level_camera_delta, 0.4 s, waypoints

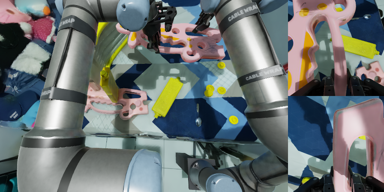R 245 477 503, -29 96 8, -29 -1 -96, 30. L 53 479 385, 29 95 -8, -26 0 -97, 27. Camera 810, -3 95 30, 100 3 0

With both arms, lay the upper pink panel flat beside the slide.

R573649545500503501470 L570650549500503500473
